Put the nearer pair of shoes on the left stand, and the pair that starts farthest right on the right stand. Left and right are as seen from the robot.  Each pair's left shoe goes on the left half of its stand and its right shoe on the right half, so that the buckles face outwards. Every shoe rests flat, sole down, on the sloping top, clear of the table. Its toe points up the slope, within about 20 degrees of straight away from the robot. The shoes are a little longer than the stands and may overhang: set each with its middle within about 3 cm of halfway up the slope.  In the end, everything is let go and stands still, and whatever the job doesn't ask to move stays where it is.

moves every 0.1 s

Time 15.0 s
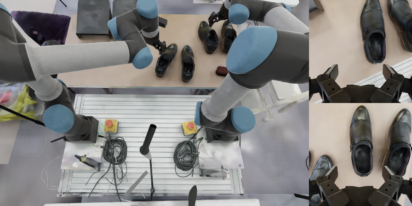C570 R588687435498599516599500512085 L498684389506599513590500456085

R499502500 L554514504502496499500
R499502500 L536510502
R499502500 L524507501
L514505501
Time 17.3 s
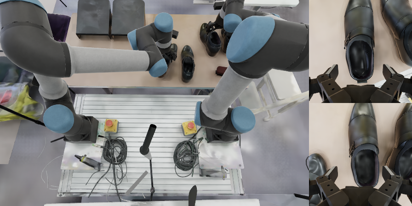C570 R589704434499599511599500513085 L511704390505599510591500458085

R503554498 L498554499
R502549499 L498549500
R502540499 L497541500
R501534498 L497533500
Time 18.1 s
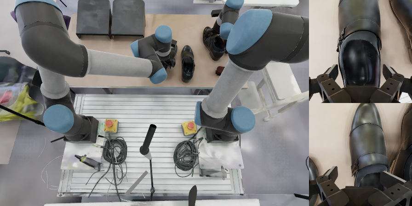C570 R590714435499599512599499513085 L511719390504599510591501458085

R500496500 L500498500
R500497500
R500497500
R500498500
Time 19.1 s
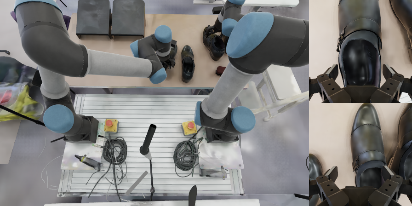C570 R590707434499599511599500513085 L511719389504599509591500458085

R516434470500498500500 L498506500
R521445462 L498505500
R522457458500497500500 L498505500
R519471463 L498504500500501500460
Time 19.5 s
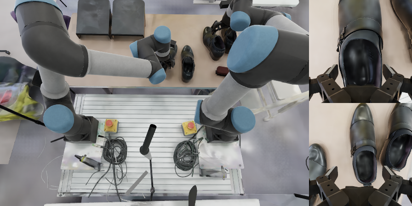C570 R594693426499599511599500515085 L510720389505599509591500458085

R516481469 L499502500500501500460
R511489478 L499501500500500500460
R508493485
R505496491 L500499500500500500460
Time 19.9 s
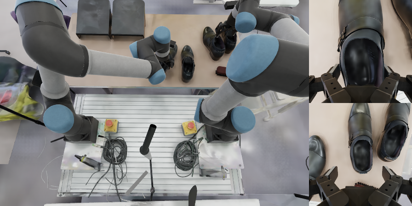C570 R597690420499599511599500516085 L510721390505599509591499458076

R503498495 L500499500500500500460
R502499497 L500499500500500500460
R501500498
hold
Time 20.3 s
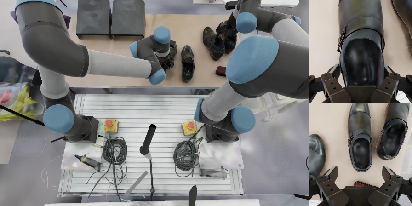C570 R598689419499599511599500516085 L510721390505599509591499458076

hold
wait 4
R500509501
R501518500500499500500
R501536500
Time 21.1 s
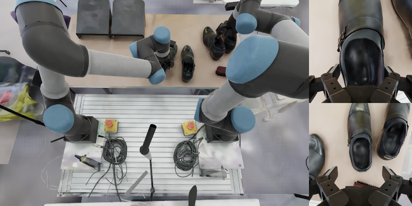C570 R598691419499599511599500516085 L510721390505599509591499458076

R502551500
R501560500
R501564499
R501561499
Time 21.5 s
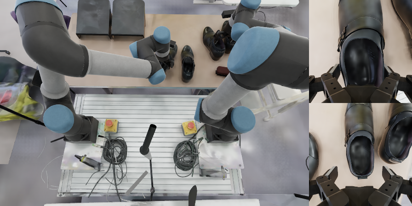C570 R598703419498599511599500517085 L510721390505599509591499458076

R500556499
R500547499
R500540499
R500529499
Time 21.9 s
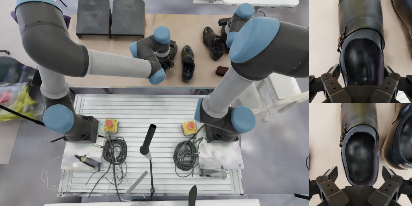C570 R598715419498599511599500517085 L510721390505599509591499458076

R500521500
R500514500
R500509500
R500506500
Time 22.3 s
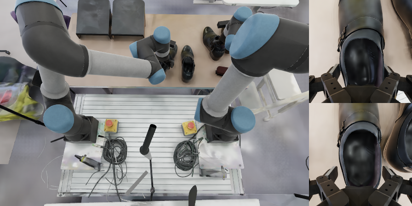C570 R598718419498599511599500517085 L510721390505599509591499458076

R500504500
R500503500499499500460
R500501500499499500460
R500501500499499500460
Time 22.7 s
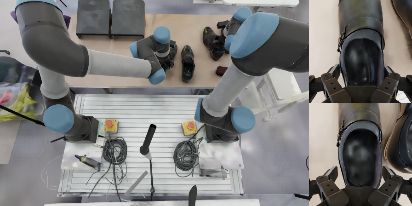C570 R598719419498599510599500517079 L510721390505599509591499458076

hold
R500499500500500500460
R500499500500500500460
R500499500500500500460
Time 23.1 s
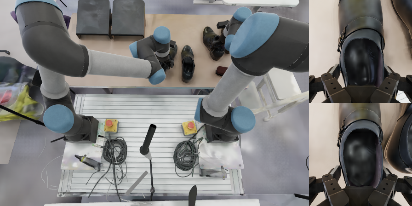C570 R598719419498599510598500517072 L510721390505599509591499458076

R500490500 L500490500
R500481500 L500482500
R497456501 L498458501
R494434502 L496436502
R472426507502501500490 L478426512502498500490
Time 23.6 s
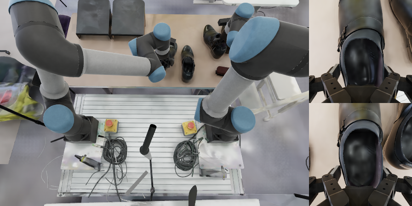C570 R598712419498600509598501517072 L509714390504599509591500458076

R452425511504502500490 L461423521503496499490
R428440515505503500490 L440437532504494499490
R411454518506504500490 L424451540505493498490
R400467520506504500490 L413464545506492498490
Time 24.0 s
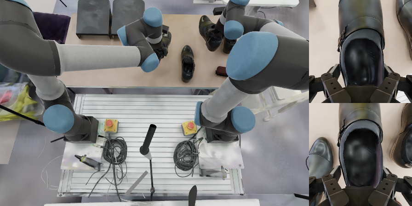C570 R583698422498599512599500515072 L497699396504599512592500462076

R393475521506505500490 L406474547506492498490
R390480522506505500490 L403478548506492498490
R389483522506505500490 L402481549506492498490
R388484522506505500490 L402482550506492498490
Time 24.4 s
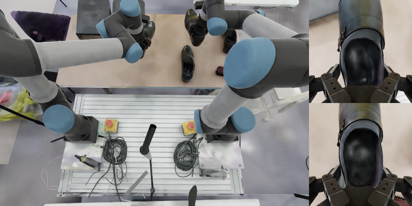C570 R558694427498599516599500512072 L474695407505599516595501468076

R388485522506504501490 L402482550507491498490
R388485522506504501490 L402482550507491498490
R387485522507504501490 L402482550507491499490
R387485522507504501490 L401482550507491499490
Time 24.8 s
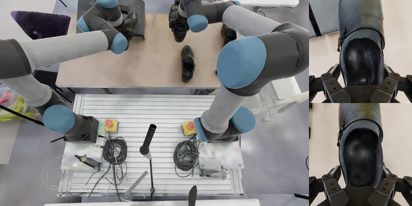C570 R531691432499598520600500508072 L450692419505598521597501475076

R387485522507505501490 L401483550507491499490
R387485522506505501490 L401483550507492498490
R387486522506505500490 L401483549506492498490
R387486522506505500490 L401482549506492498490
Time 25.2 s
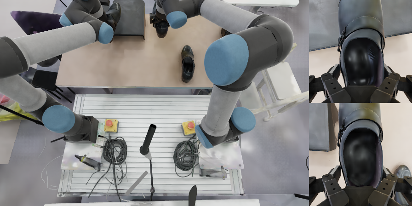C570 R504688437499597525600500504072 L427689431504596526598501482076

R387486521506504500490 L401482550506491498490
R387486521506504501490 L402482550506491498490
R387486521506504501490 L403483550507491499490
R388486521506505501490 L413484545506492499490
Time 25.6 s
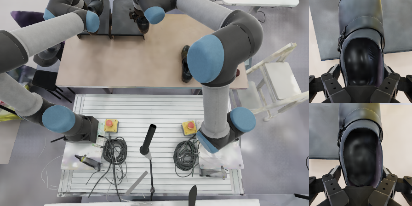C570 R478686442500596529600500501072 L403686442503595531599500489076

R389486520506505501490 L422485541506493499490
R399487518505504501490 L439487532505495499490
R409487516505504501490 L454489525504496499490
R428489512504503501490 L469491518503498499490
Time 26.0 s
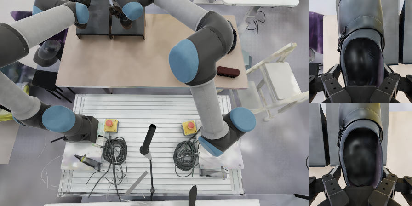C570 R453683447500594533600500497072 L387684450502594534600500494076

R445491509503502500490 L480493513
R462493506 L489494508
R475494504 L494495506
R485495502 L497495504
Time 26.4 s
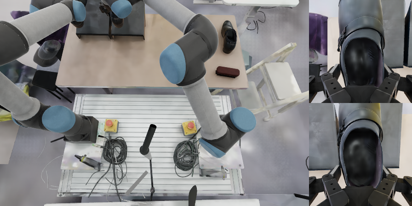C570 R443682448501594534600500496072 L383683452502594535600500494076

R491496501 L499495503
R495496500 L500495503
R497496500 L500495502
R498496500 L501495502
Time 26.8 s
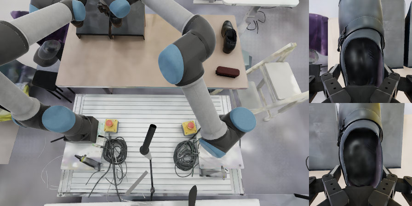C570 R441682449501594534600500496072 L383683452502593536600500494076

R499496500 L501496501
R499496500 L500497501
R499497500
R500498500
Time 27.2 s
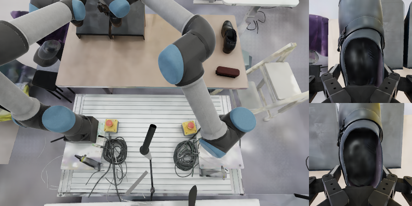C570 R441681449501594535600500496072 L383682453502593536600500494076

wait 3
R500507503 L500508502
R499515506500501501490 L500516505
R498532512 L500533512
R498548517 L500548517
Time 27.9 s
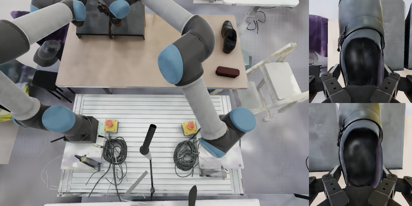C570 R440684450501594535600501496072 L383684454502593536600500494076

R499553517 L500552517
R500553516 L500552515
R501545513 L500545511
R501538510 L500538508
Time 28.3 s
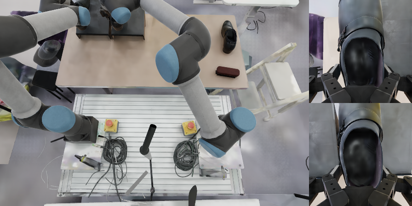C570 R440695453500594535600501495072 L383695458502593536600500494076

R501529507 L500529505
R502523505 L500522503
R502516503 L500515502
R502512502 L500511501
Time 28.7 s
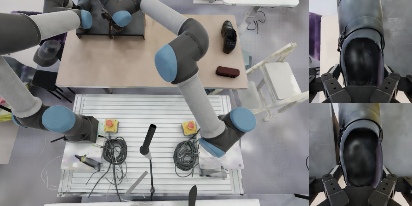C570 R440699455500594535600502495072 L383700459502593536600500494076

R502509501 L499508500
R502507501 L499506499
R501507501 L499505499
R501506501 L500505499
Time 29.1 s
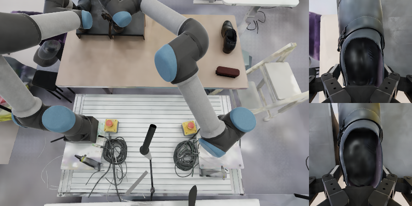C570 R440700455500594535600501495072 L383701459502593536600500494076

R501504500 L500504499
R501502500 L500502500
hold
hold
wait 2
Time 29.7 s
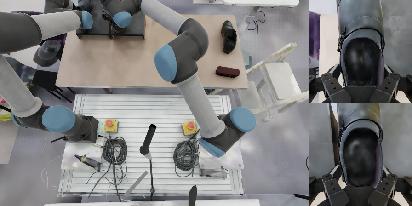C570 R440701455500594535600501495072 L383701459502593536600500494076

R500499500500501500514 L500500499499499501514
R500498500500501500513 L500500499499499501509
R500498499500501500513 L500499499499499501509
R500497499501500500513 L500499499499500500509
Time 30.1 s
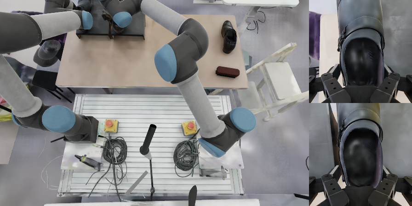C570 R440701455501594535600501494079 L383702459502593536600500495080

R500489497501500500512 L500499499499500500509
R499480495
R499457490 L500489498
R499436484 L500480496
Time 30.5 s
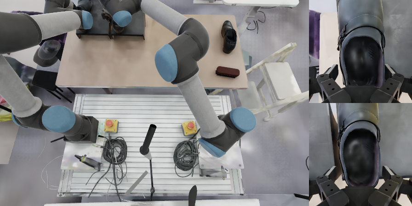C570 R441698454501594535600501494085 L383701459502594535600500495085

R520433481500500500500 L500457490
R541437480499500500500 L501437484
R566455482498501501500 L518429474
R586473484497501501500 L534427466500500500500
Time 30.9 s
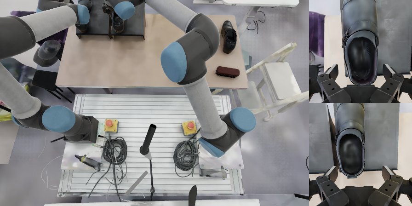C570 R449685450502594534600500494085 L384690455502594534600500495085

R598487486497501501500 L557446460499500500500
R604495488496501501500 L575465457498500500500
R607500488496501501500 L588483455497501500500
R608502489496501501500 L595495455496501500500
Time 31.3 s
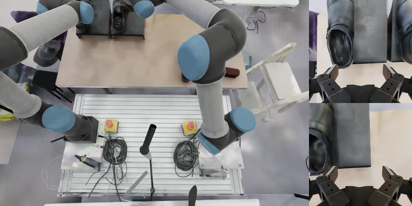C570 R474684447502595530600500493085 L400680446502594533600500495085

R609503489496501501500 L598502454496501501500
R609504489497501501500 L600505454496501501500
R609504489497501501500 L601507454496501501500
R609504489497501501500 L601508454496501500500
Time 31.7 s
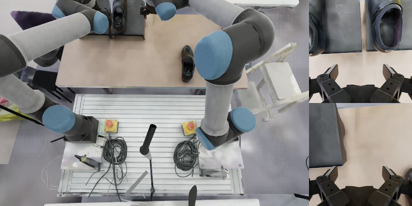C570 R500685445502596526600500491085 L424681435501596529600500494085

R609504489497501501500 L601508453496500500500
R609504489496501501500 L601508453496500500500
R609504489496501501500 L601508453496500500500
R609504489496501501500 L601508454496501500500
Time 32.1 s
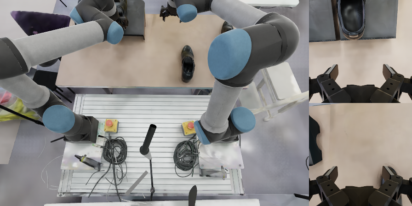C570 R526687443502597523600500490085 L448683424501597525600500494085

R609505489496501501500 L602509454496501500500
R609505489497501501500 L602509455496501500500
R609505489497500501500 L602509455496501500500
R609505490497500500500 L602509455496501500500
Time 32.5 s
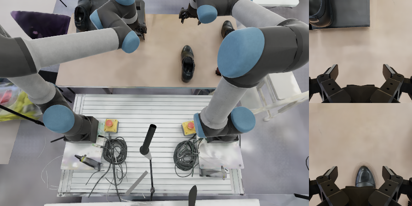C570 R553689441502598519599501489085 L473685414502598522600500493085

R609505490497501500500 L602509454496500500500
R609505490496501500500 L603509454495500500500
R609505489496501501500 L603509454495500500500
R609505489496501501500 L603509454495501500500
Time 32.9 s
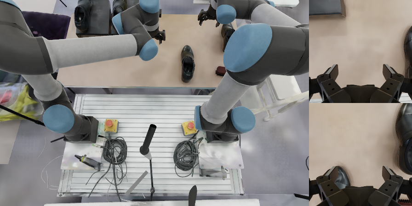C570 R579690439502599516599500488085 L497687404501598518600500493085

R608505489496501501500 L603509454495501500500
R607505489497501501500 L603509454496501500500
R597504490497501500500 L602509454496501500500
R587504491 L602509454496501500500
